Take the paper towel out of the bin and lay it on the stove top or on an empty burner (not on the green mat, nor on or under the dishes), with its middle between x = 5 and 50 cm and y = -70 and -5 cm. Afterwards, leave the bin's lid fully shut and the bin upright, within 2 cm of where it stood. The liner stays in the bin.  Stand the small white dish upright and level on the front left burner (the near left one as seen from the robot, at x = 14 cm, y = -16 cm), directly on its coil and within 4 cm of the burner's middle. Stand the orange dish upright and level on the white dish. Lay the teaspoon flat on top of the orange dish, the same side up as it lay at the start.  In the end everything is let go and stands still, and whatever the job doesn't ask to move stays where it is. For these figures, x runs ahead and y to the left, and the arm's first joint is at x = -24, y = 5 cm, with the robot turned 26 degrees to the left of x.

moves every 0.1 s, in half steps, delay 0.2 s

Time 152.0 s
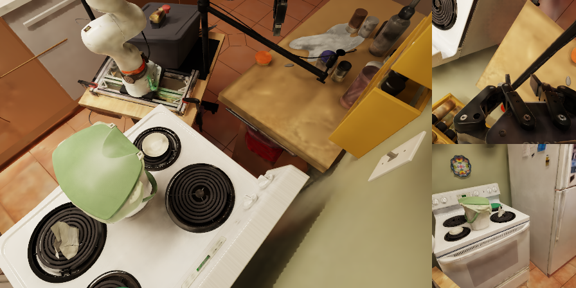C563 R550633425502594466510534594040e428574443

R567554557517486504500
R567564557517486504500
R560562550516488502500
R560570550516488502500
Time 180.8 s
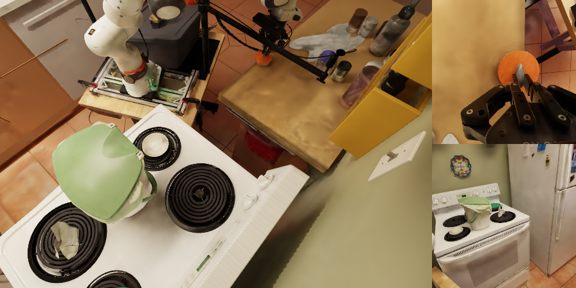C563 R555696470487599489430498571017e458595432

R498502498
hold
R504502501
R506502501
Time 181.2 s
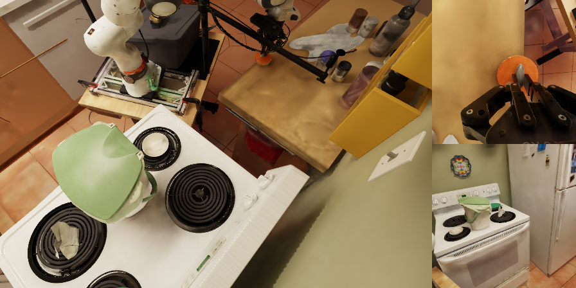C563 R554696469488599488429499570017e456593432

R504502501
R504502501
R504502501
R504502501
R504502501
R505502503
R505502503
R505502503
R505502503
R504502501
R504500501
hold
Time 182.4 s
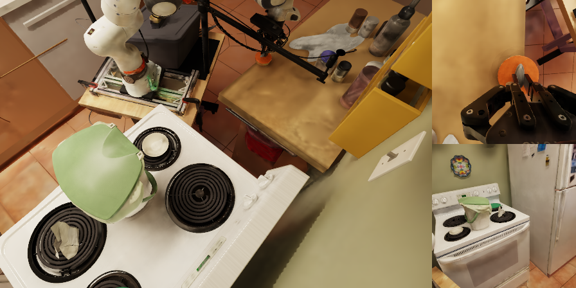C563 R554696469488599488429500570017e456593432

hold
hold
hold
hold
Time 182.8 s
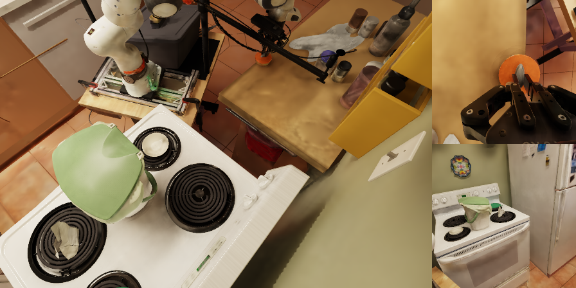C563 R555696469488599489429499570017e457594432

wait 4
R498500498498500502540
R498500498498500502540
R498500498498500502540
R498500500498500500540
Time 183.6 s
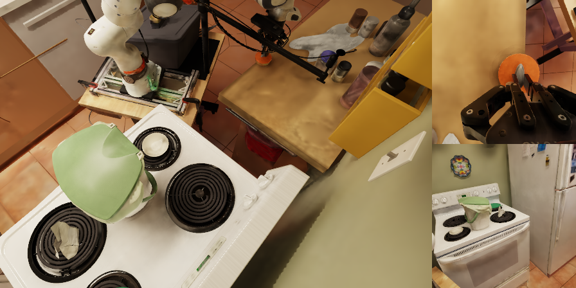C563 R555696469488599488429499570025e457594432

R498500500500500500540
R500502498500500500540
R500502498500502500537
R500502498500502500529
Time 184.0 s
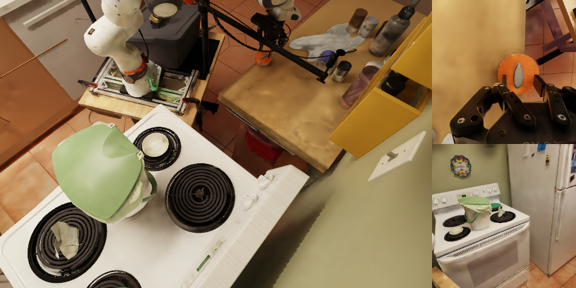C563 R555696469488598488429500570060e457594432

R500500498500502500520
R500500498500500500512
hold
hold
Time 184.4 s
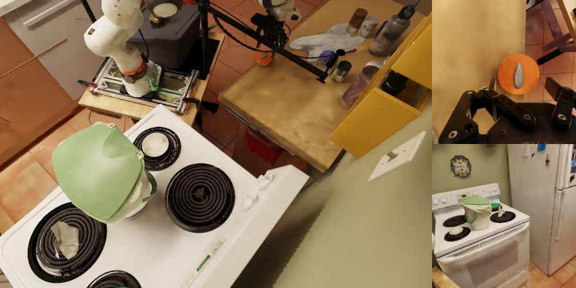C563 R555696469487598488429499570087e457594432

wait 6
R496502499493500507500
R491504495488500514500
R491508493480500519500
R494512497477500521500
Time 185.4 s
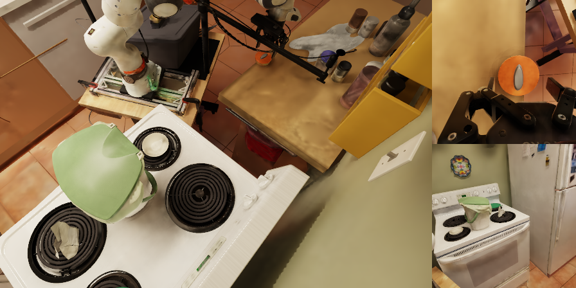C563 R553696468485598486429499570088e458595433

R498520498478500519500
R500526500484502516500
R504526499490502512500
R506524497495502507500
